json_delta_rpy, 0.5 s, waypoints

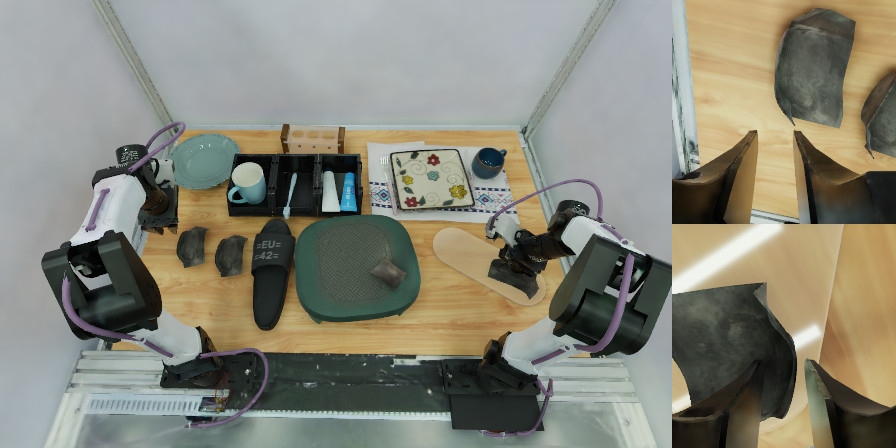R 264 -420 34, 28 24 -93, 87 -46 14, 27. L 306 435 120, 30 18 -94, 16 -98 -13, 26. Camera -112 13 856, 51 2 -86, 2 -100 -1

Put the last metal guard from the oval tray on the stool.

{"right": {"position": {"x": 4.5, "y": -5.2, "z": -1.8}, "rotation": {"roll": -0.8, "pitch": -0.5, "yaw": -1.0}}, "left": {"rotation": {"roll": 0.0, "pitch": -0.1, "yaw": -0.1}}}
